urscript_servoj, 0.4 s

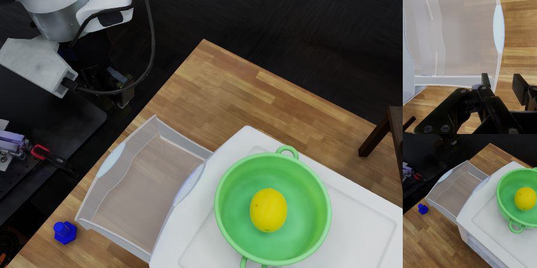R joints 20 -28 17 -155 0 138 -54, 351 233 306, 24 -2 -97, -97 -1 -24, 36. Camera 686 27 873, -29 38 -88, 80 60 0
servoj([0.3509, -0.4815, 0.3046, -2.6991, -0.0079, 2.4112, -0.9422])
rq_move(151)

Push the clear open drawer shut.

servoj([0.3861, -0.5407, 0.4080, -2.8946, 0.0005, 2.6176, -0.8044])
rq_move(149)
